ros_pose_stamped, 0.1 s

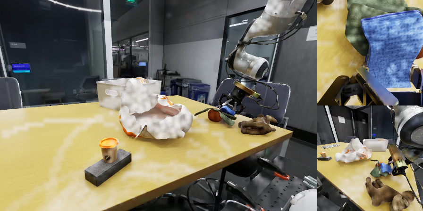R 491 -256 30, 23 47 -85, 79 42 45, 60. Camera 29 545 296, 78 -57 -26, -59 -81 4
pose: {position: {x: 0.4907, y: -0.2561, z: 0.0297}, orientation: {x: -0.462, y: -0.844, z: -0.273, w: 0.016}}
gripper: {position: 0.0599}

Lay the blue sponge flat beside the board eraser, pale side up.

pose: {position: {x: 0.4885, y: -0.2584, z: 0.0448}, orientation: {x: -0.462, y: -0.844, z: -0.273, w: 0.016}}
gripper: {position: 0.0201}
